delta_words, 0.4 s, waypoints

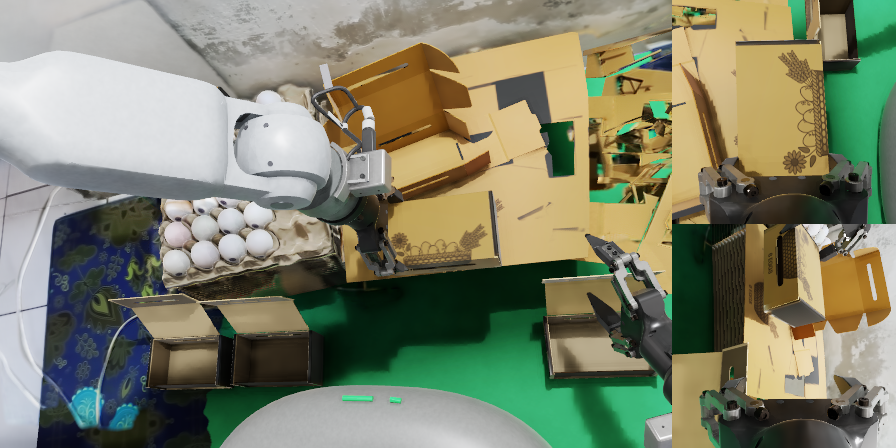R 77 739 198, -39 47 79, 0 -86 51, 97. L -151 756 265, 20 98 2, -2 3 -100, 88. Camera 1006, -30 89 35, 95 32 0

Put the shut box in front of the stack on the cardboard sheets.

R right 0 L right 17 down 22 away 9 tipaway 0 close 3
